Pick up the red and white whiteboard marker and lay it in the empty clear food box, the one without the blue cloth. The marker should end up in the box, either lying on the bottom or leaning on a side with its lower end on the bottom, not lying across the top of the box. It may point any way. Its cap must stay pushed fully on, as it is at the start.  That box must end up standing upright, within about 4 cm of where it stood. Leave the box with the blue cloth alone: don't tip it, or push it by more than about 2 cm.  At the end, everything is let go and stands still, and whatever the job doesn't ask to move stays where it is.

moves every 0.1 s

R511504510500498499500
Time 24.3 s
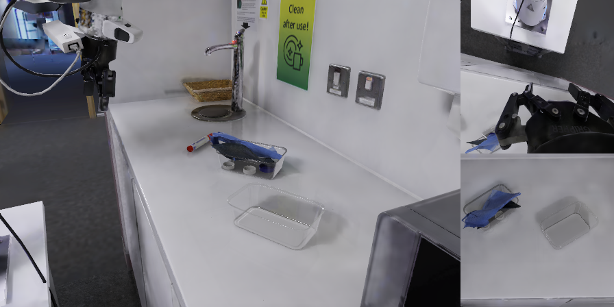C523 R419560456476597508439479576088e336472387

R522507519499496497500
R532510528499494496500
R538511533498492496500
R542512535498490496500
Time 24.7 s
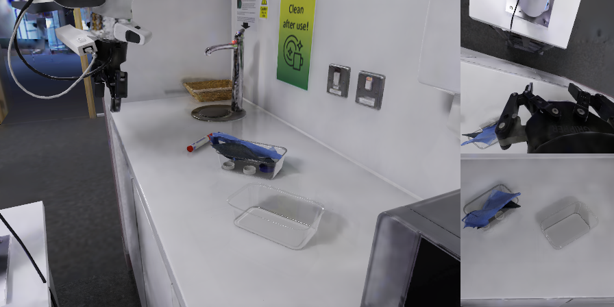C523 R424562461479597508436480574088e341470391

R544512535497490496500
R545512535497490495500
R546512535498490495500
R545511534498490495500
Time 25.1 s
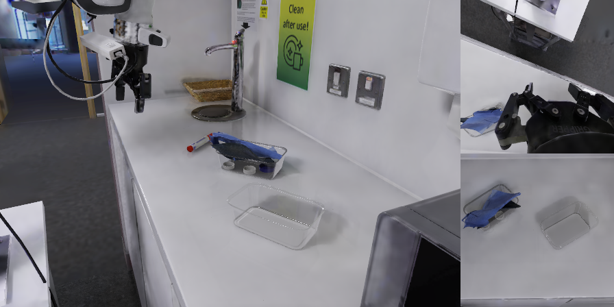C523 R436567472483598504429485569088e354468401

R545511534498490495500
R545511534498490494500
R545510535498491494500
R544511535499491494500
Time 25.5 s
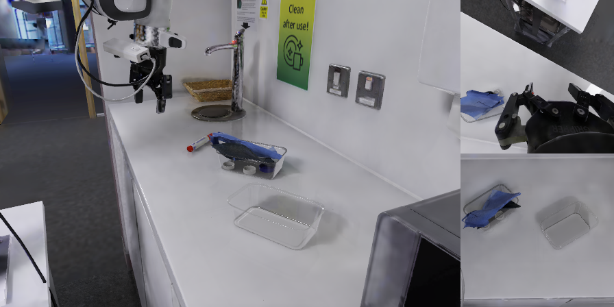C523 R447570481488599502423489563088e364469409

R545511536499490495500
R545511535499490495500
R545511536499490494500
R545511536499491494500
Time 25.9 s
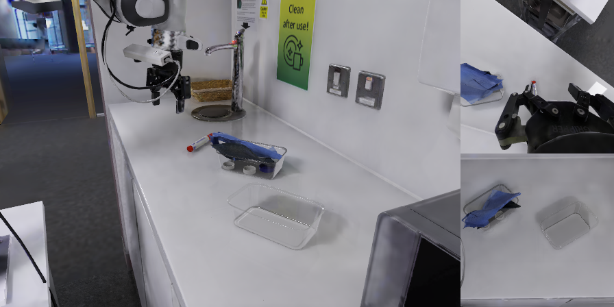C523 R457574490492600501418493557088e374472417

R543510534499491494500
R534507527499493496500
R531506523499493496500
R527504520499494496500
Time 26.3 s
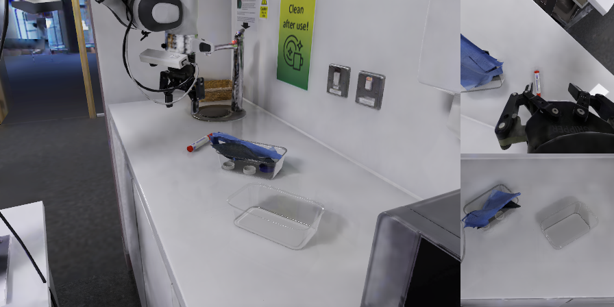C523 R465577497495600501416495554088e381475422

R525503519499494496500
R523502517500494497500
R520502515500495497500
R518502512500496497500
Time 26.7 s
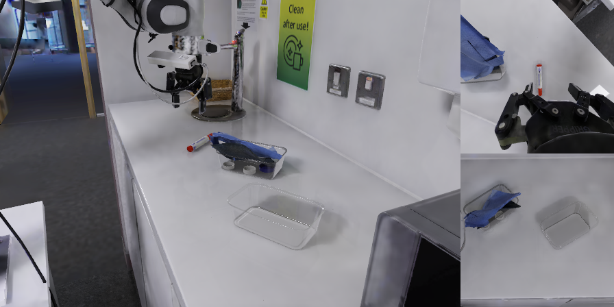C523 R470578501497600500414497550088e385478426

R517501511499496497500
R516501510499496497500
R515501510499496497500
R514501510500496497500
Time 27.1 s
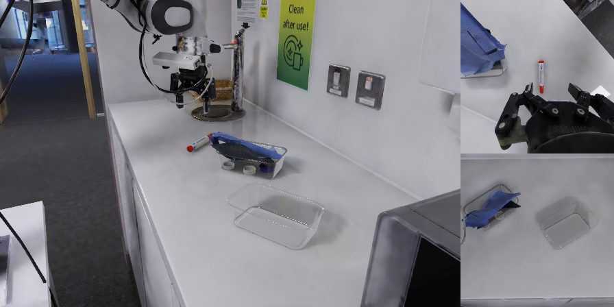C523 R473579503498600500413498549088e387479428

R512500508500496498500
R510499506500497498500
R508498504500497498500
R507498503499497498500
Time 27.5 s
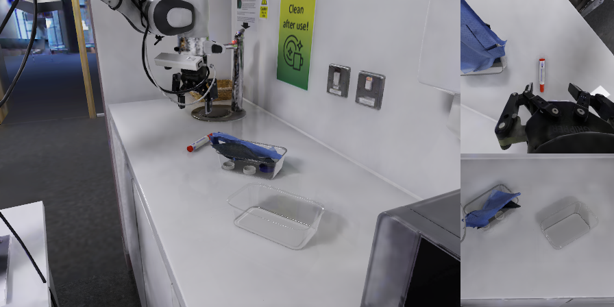C523 R474579504498600500412498548088e388480428

R507498503499498498500
R506498502499498498500
R505499502
R503500501
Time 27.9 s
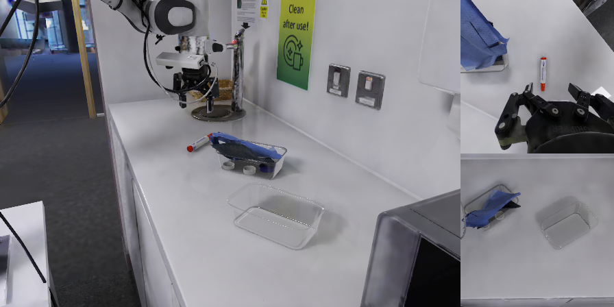C523 R475579505500600500412500547088e388480429

R502500501
hold
hold
hold
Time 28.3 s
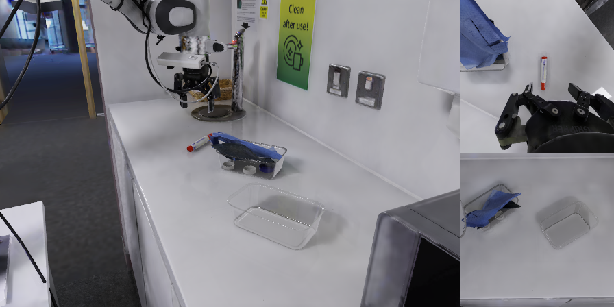C523 R475579505500600500412500547088e389481429

hold
hold
R503514499500500500470
R506529499500499500470
R507529499500499500473
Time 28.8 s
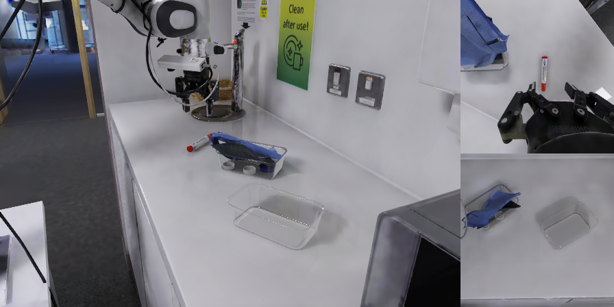C523 R476582506500600499411500546070e390482430

R507535498500500500483
R506534497501500500493
R506532496
R504522495
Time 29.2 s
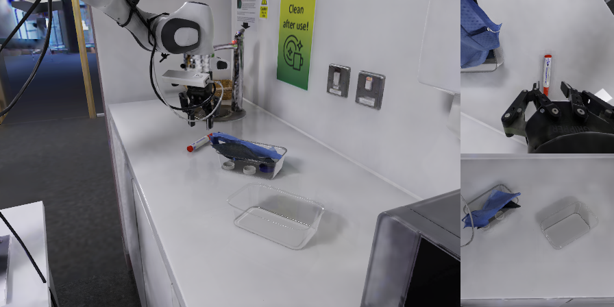C523 R478592506499600499411500546058e393485433

R502519495
R501516495
R500515495
R500514495
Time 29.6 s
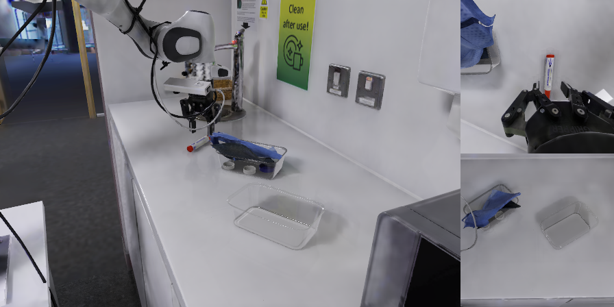C523 R478596506499600499411500545058e395486434

R500513495
R500512495
R500512495
R500511495
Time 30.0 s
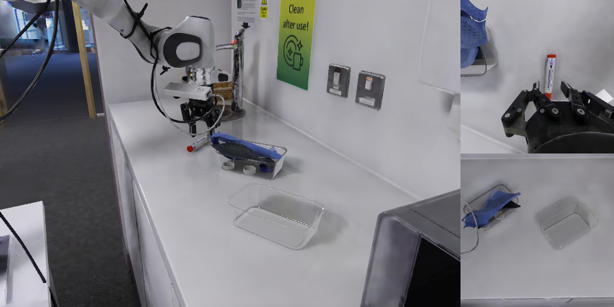C523 R478600506499600499411500545058e396487435

R500509495
R499506495
R499504495
R499502494
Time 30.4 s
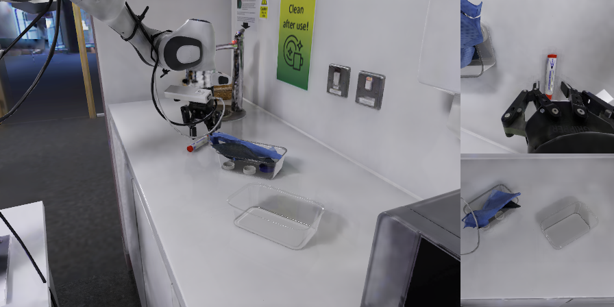C523 R478602506499600499411500545058e396488435

R499501495
R499501494
R499501495
R499500495
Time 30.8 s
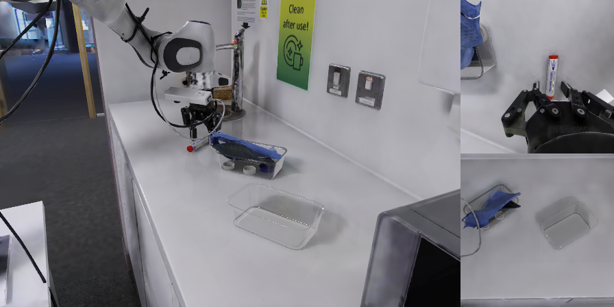C523 R479603506500600500411500546058e396488435

R498498497
R498496498
R497496500
R498497500
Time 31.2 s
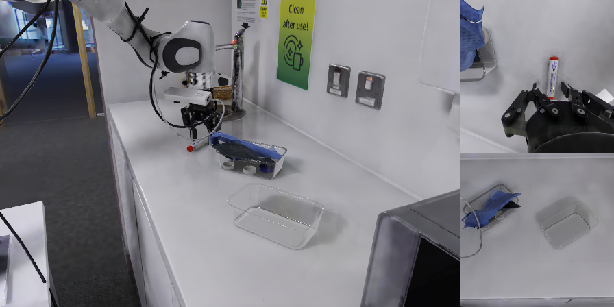C523 R479602505500600500411500546058e396487434

R498498500
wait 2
R499501501
R499501502
R500501502
R500501502
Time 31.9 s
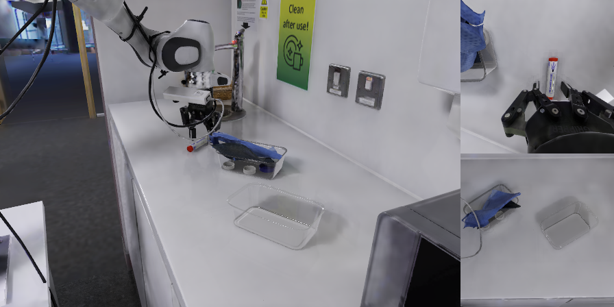C523 R478602505500600500411500546058e395487434

hold
hold
hold
R500501501500500500460
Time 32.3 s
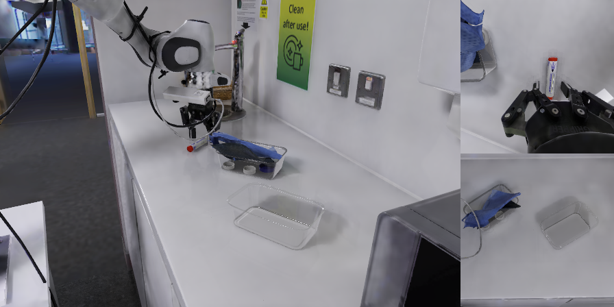C523 R478602505500600500411500546058e395487434

R500501501500500500460
R500501501500500500460
R500501501500500500460
R500501501500500500465
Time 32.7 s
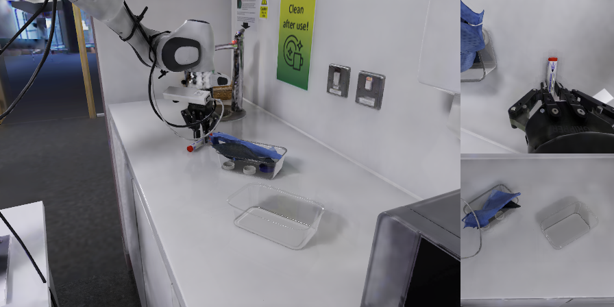C523 R478602505500600500411500546021e395487434

R500501501500500500475
R500501501500500500482
R501501501500500500482
R501501501500500500482
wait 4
R502480498500501500490
R503459496500503500490
R506442485499511500490
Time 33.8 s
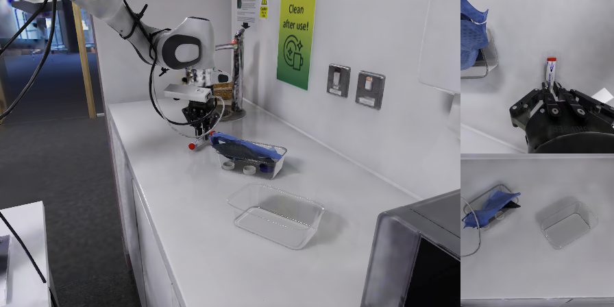C523 R479598505500600501412500547018e395486433

R507430473499519501490
R510431458499525501490
R512438448499528501490
R512451446498527502490
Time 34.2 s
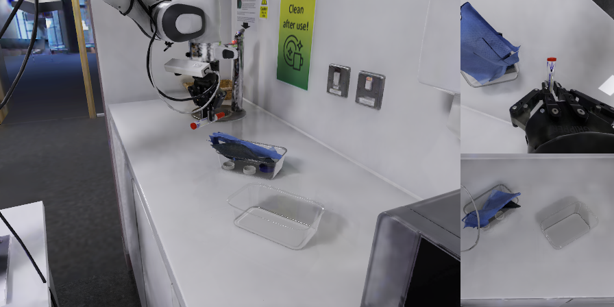C523 R484582498501600501421500561018e391481428

R510462448498526502490
R507471454499523502490
R507475456499522502490
R507477454499522502490
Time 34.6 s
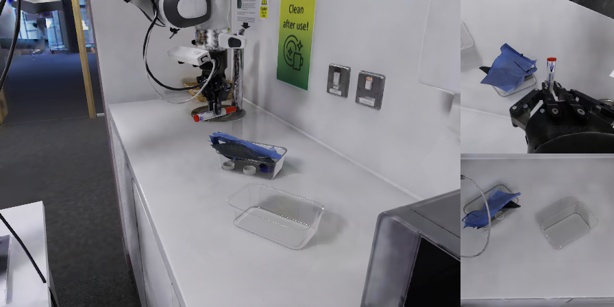C523 R490572483501600501438500579018e389478423

R506478454499522502490
R506480452499522502490
R506482451499522502490
R505484453499521502490
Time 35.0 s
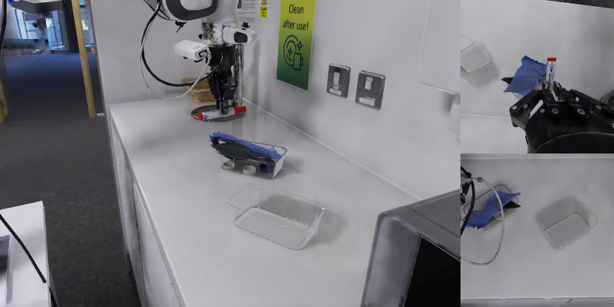C523 R495568470502600501454500589018e388477420

R506487452499522502490
R506490451499522502490
R505491453499521502490
R505493452499521502490
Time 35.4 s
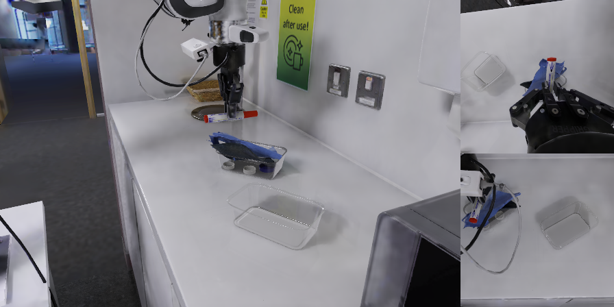C523 R500567459502600501469500595018e388477417

R506494452499522502490
R505495454500522502490
R506497453500522502490
R507500453500522503490
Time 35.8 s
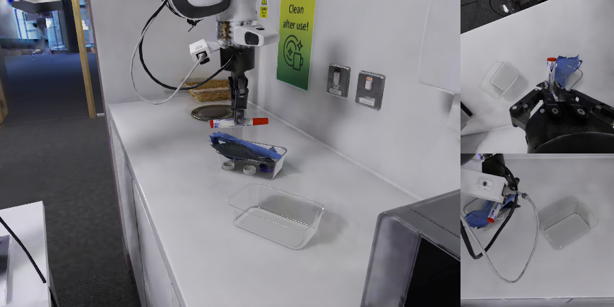C523 R505566444502600501490500599018e390477414

R507502455500521503490
R508505455499522503490
R510508455499522502490
R512508457499521502490
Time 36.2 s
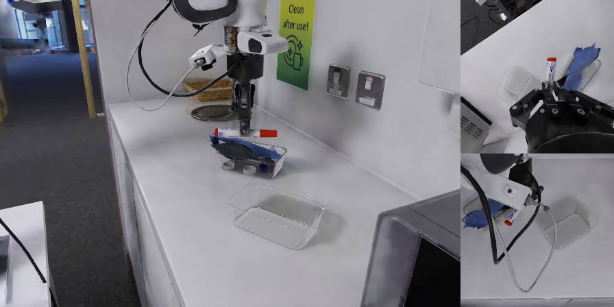C523 R508568430501600500509500600018e392477412

R514510458499522501490
R517511457500522501490
R519511459500521500490
R521512458499522500490
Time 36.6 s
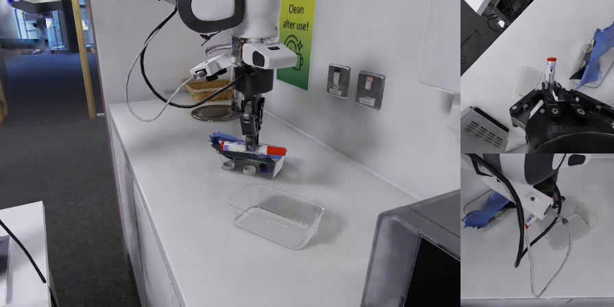C523 R512572418500600501527499596018e395479411

R521513458499522500490
R520512461499521500490
R516509472499516500490
R515507476499514500490
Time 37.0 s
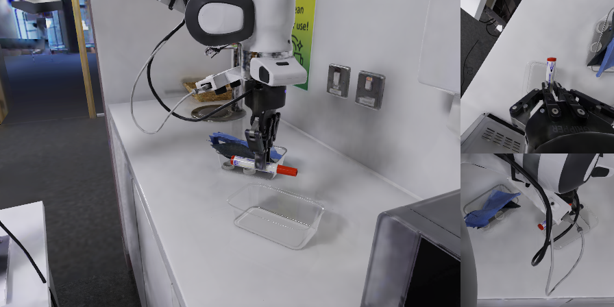C523 R516576407500600500542500591018e400482410

R513505479499513500490
R512503480499512500490
R511503481500511500490
R510502483500510500490
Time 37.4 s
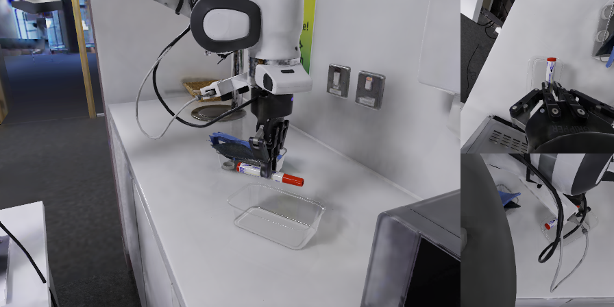C523 R519578402500600500550500587018e402483410

R508502485499509500490
R508501487499508500490
R507501488499508500490
R507501488499508500490
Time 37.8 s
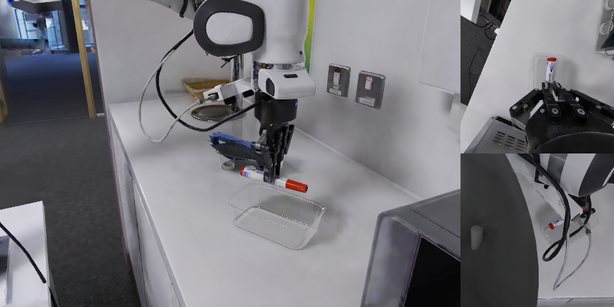C523 R520579400500600500554500584018e404484409

R506501488500508500490
R505500490500506500490
R504499492500505500490
R504498494499504500490
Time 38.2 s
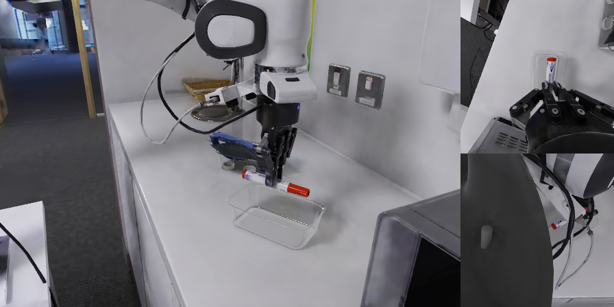C523 R521580398500600501556500583018e405485409

R503497496499504500490
R503497496499504500490
R502498496499503500490
R501499496
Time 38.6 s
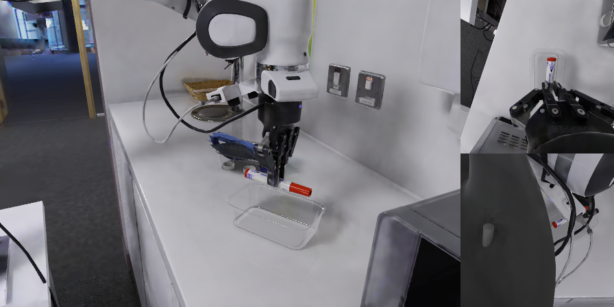C523 R522579397500600500558499582018e405485409

R500500497
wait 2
R498499500
R498499500
R498499500
R498499500
R498499500
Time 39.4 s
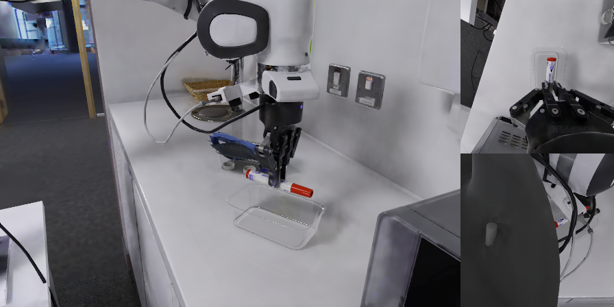C523 R522579397500600500559500581018e405486409

R498499500
R498500500
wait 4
R498514502
R497528502500498500490
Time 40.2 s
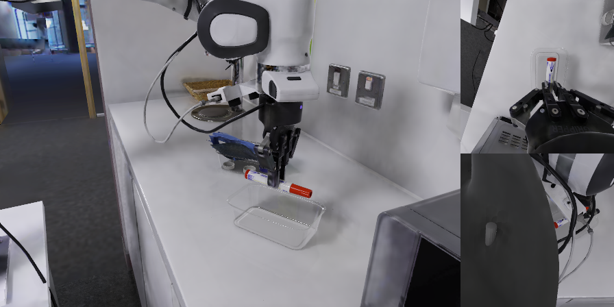C523 R522580397500600500558501581018e405486409

R497527501
R499533500
R502533499
R502532499501499497490
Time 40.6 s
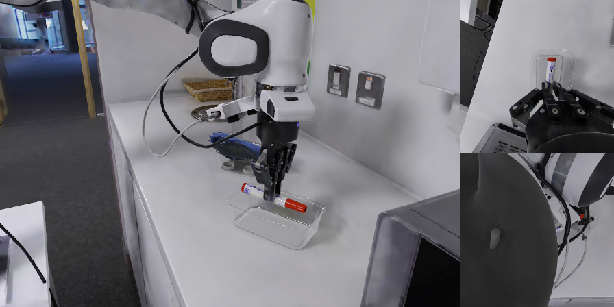C523 R520589397497600499558503582018e407487410

R502524499501499497490
R503521500502499497490
R503518500502499497490
R503517501502499497490
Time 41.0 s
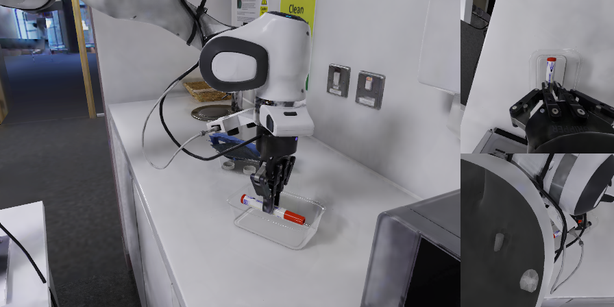C523 R520594397497600497558504582018e409489410

R503516501503499497490
R504515501503499497490
R504514501503499496490
R504514501503499496490
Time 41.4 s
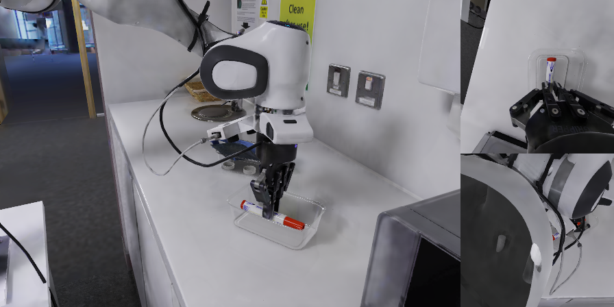C523 R520597397497600497558504582018e410490411

R503514501503499496490
R503511501503499497490
R503508501504499497490
R504506501504499497490
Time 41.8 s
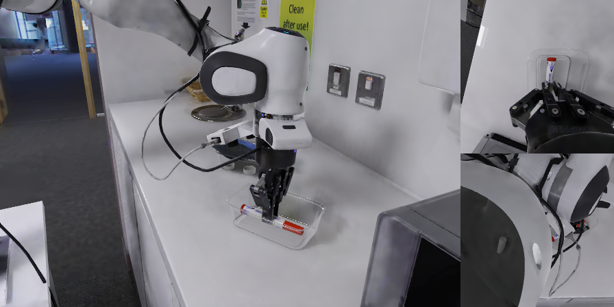C523 R520600397497600497558505582018e411490411

R504505501504499497490
R504504501503499496490
R504504501503499496490
R502504501503499497490
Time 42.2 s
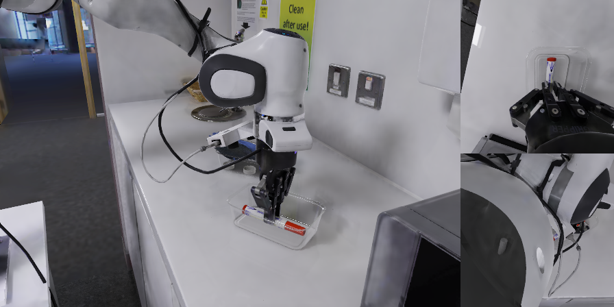C523 R521600397499600499558502582018e411490411

R500503500
hold
hold
R500498501
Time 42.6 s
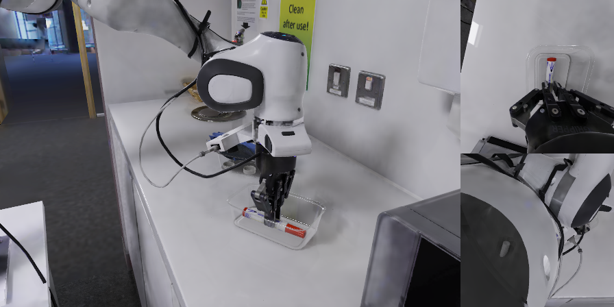C523 R521601397500600500557500582018e411490410

R499498502
R499498501
R499498501
R499498500
R499498500
R499498500
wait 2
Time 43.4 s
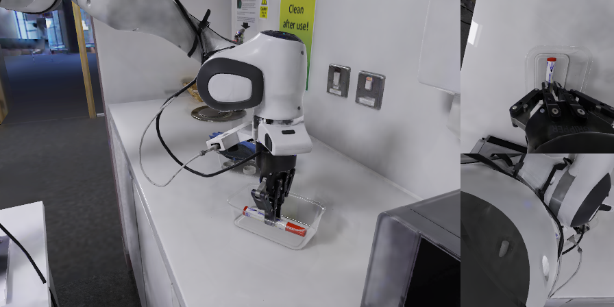C523 R521601397500600500557500582018e411490410

hold
hold
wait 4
R500500500500500500514
R500500500500500500514
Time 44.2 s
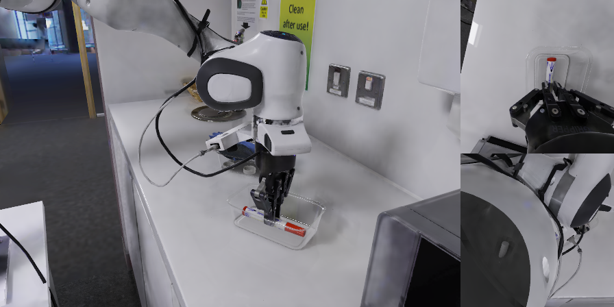C523 R521601397500600500557500582022e410490410

R500500500500500500514
R500500500500500501507
hold
hold
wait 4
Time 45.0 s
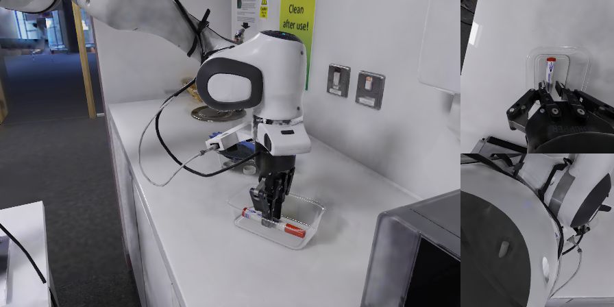C523 R521601397500600500557500582033e410490410

hold
R501480500
R502460500
R502437499
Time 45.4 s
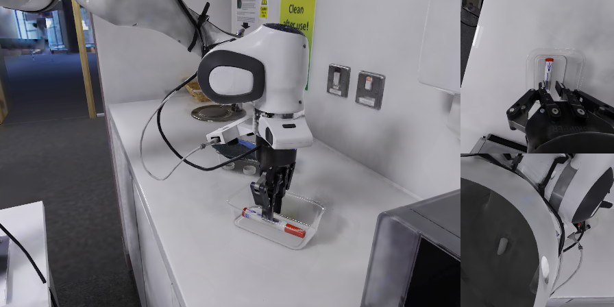C523 R521596398499600502557499582033e409489410

R500422497
R499420495498500499540
R498424495497501499540
R498451495496501500540
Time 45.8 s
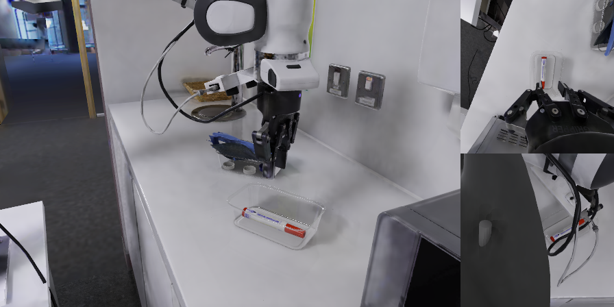C523 R521572398500600504556497583049e403484408

R499476496496502500540
R501496495496502501533
R502505495496502501524
R502506495496502501514
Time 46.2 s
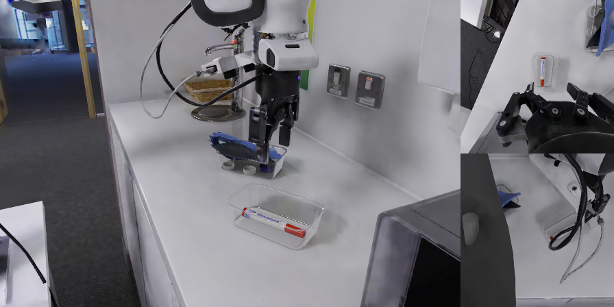C523 R520567398500600504556497583085e401483407

R503505495496502501505
R503504496496502500500
R504502498497501500500
R504500499
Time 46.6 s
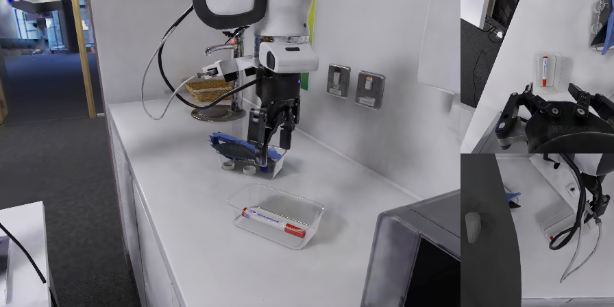C523 R520569397499600500557500582088e402483408

R504499500
R502499499
hold
hold
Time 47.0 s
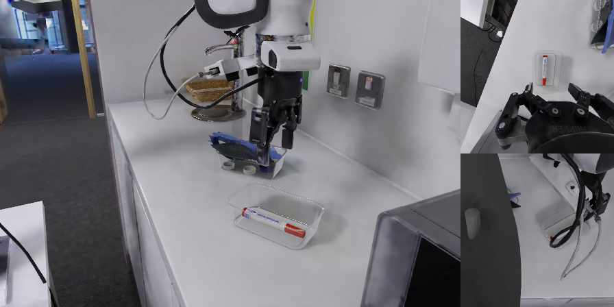C523 R521569397500600500557500582088e403483408

hold
hold
hold
hold
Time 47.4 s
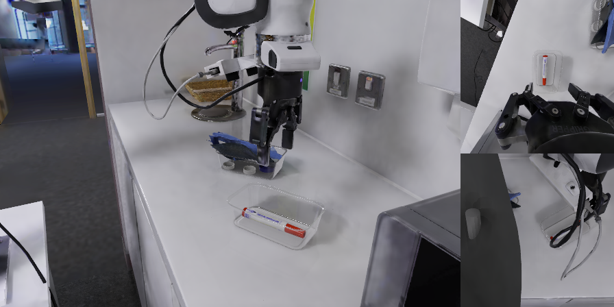C523 R521569397500600500557500582088e403483408

hold
hold
hold
hold
